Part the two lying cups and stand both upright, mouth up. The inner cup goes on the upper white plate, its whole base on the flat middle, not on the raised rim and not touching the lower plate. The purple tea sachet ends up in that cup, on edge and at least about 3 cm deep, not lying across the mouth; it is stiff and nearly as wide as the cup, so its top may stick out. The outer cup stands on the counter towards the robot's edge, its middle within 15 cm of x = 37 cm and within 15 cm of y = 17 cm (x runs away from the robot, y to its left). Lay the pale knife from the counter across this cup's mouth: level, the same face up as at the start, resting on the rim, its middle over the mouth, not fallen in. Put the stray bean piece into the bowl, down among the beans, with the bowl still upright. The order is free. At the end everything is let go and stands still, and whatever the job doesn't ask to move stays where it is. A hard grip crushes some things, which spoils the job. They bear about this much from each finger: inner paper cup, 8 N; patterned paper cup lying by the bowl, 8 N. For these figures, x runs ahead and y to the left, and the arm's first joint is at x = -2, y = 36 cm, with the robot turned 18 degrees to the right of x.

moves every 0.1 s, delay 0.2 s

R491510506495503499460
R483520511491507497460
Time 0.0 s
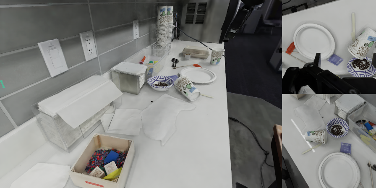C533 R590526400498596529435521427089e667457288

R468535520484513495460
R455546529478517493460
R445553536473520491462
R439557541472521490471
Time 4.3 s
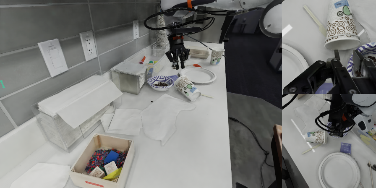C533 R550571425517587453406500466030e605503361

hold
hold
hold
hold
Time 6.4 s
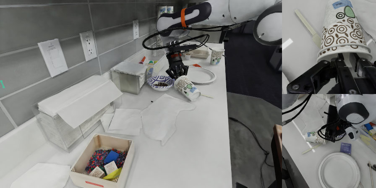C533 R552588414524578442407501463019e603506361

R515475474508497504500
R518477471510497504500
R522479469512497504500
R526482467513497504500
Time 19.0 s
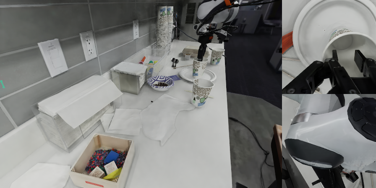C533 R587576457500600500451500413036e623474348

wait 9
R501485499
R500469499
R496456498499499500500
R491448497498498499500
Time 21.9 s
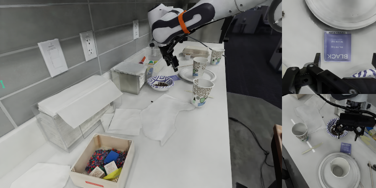C533 R546583449537592514530502405089e598498351

R498505505
R496503504
R495500502
R495498501
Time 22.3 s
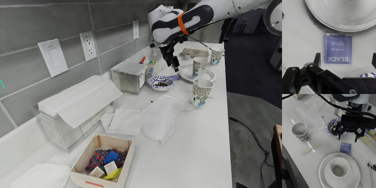C533 R547584450538592512531499405089e598500352

R497497499
R498497498
R500499498
R501500498
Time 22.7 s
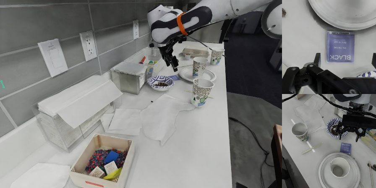C533 R545584451538592512531500405089e597501353

R501500498
R501500498
R501500498
R501500498
R501500498
R501500498
R501500498
R501500499
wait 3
R505513501501502500500
R509528502501503500500
R510534504501504500500
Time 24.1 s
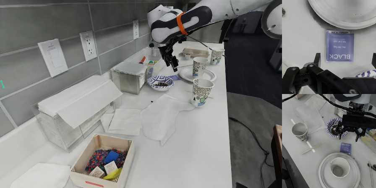C533 R546584450538592511531499405089e597501353

R506536506502504500500
R501534507503503501500
R496529507503502501500
R494525507503502501500
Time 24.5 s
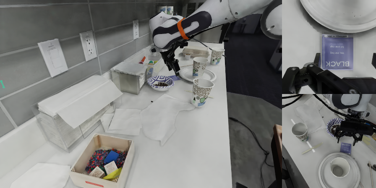C533 R550593450539592508529497404089e598502354

R494519507503501502500
R493516507504501502500
R493513508504501502500
R494511507504502501500
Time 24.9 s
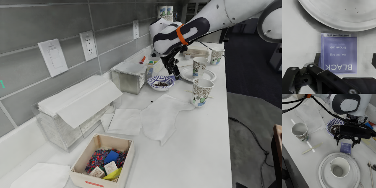C533 R550598450539592508529496404089e597504355

R494509507503502501500
R494509507503501501500
R494508507503501501500
R493507507503501501500
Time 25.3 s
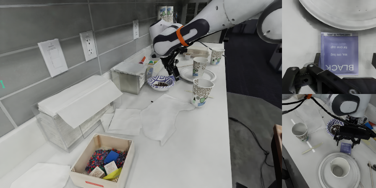C533 R550599449539592508529497404089e597504355

R493507507503501501500
R493507507504501501500
R494506507503501501460
R495504506503501501460
R497501504502500500460
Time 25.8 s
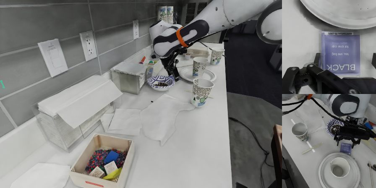C533 R549601450538592509528498404087e597505355

R499502502501500500460
R501504500500500499460
R502503499500500499460
R502503499500500499460
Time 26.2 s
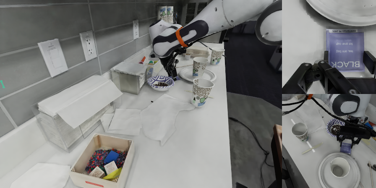C533 R548599451537592511527500404063e597505355

R502503499500500499460
R502503499
R502503499
R502503499
R502503499
R502495499
R502487499
R502474499
R502461499
R502461499
R503465497
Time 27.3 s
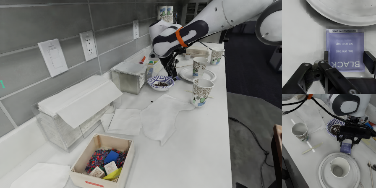C533 R547598452537592511527501404063e597505355

R504473496
R505479496
R505482496
R505482496
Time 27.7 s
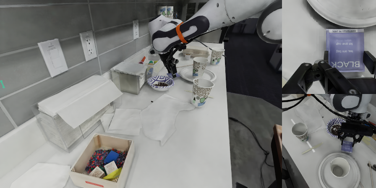C533 R547594452537592512527501404063e597504355

R504483497
R503487498
R503493498
R502499499
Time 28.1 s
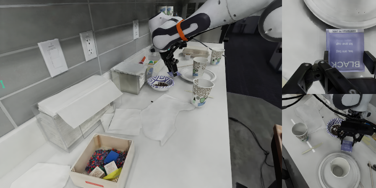C533 R548590451538592511526501404063e597503354

R502503499
R502504499
R501504499
R500502500
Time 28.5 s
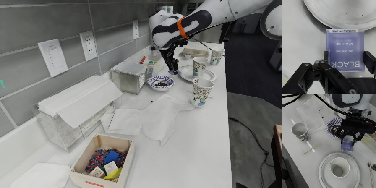C533 R548589451538592511527500404063e598502354

hold
R498500501
R498499501
R498499502
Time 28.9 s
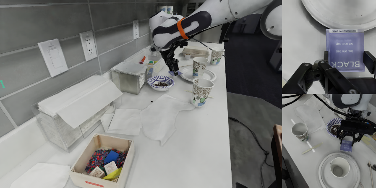C533 R548590451538592511528500404063e598502354

R499500502
R499500502
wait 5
R504491500499499507490
R507481500498499515490
R513466499495498525490
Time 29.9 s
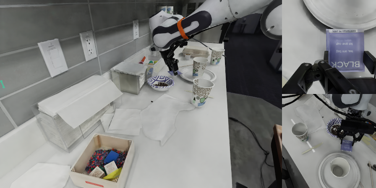C533 R548590452537592512528501404063e599499354

R518453494492497533490
R521446489491496538490
R522444486492496540490
R520448483492495541490
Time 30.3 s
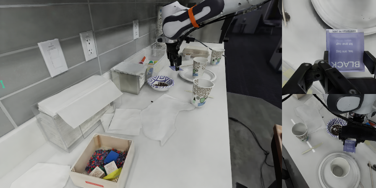C533 R552580456512599509530505405063e610488352

R518453482493495541490
R516459484493495540490
R516462488494495540490
R515466492495495540490
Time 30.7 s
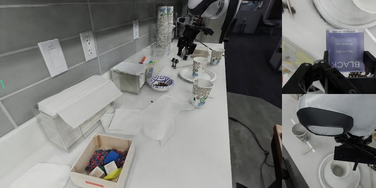C533 R559564454471596501531510405063e627474349

R514467494495495541490
R522466495495494538490
R530463496495494536490
R537470498497494532490
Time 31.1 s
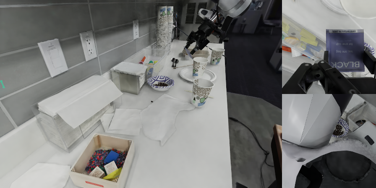C533 R567556453438578494529516406063e638469347

R542477500498495528490
R533488500499496522490
R523495502499496518490
R507496503499496513490
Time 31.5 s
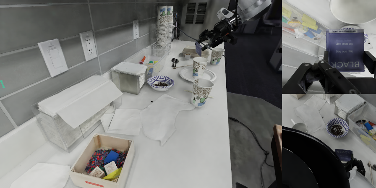C533 R582551453421560490527520406063e646469348

R496495504500497510490
R491492504500497508490
R490490505501497507490
R490489505501498506490
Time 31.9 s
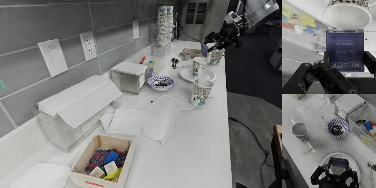C533 R586553452417555489526520406063e649470350

R491489506501498506490
R493491506500498505490
R496494506500498503490
R498498505
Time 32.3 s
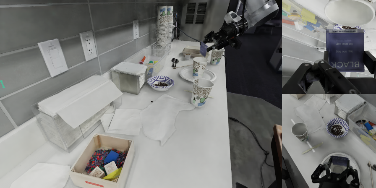C533 R585551452416552488527521406063e649470350

R500500503
hold
hold
hold
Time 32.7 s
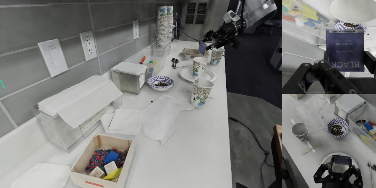C533 R584550454415550487528522406063e649471352

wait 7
R500506497
R501513494
R501519495
R502522496
R502521499
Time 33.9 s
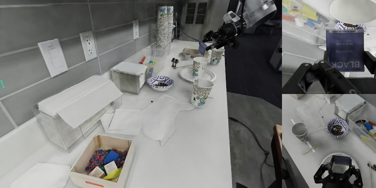C533 R584552453415550486528522406063e649472352

R502520502
R503517502
R503515501
R503514500502503499490
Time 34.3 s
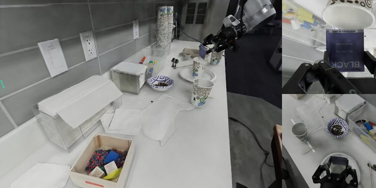C533 R584556451415550485529521407063e650472353

R502513499502503499490
R502514500502503499490
R502515501
R501515504498502498490
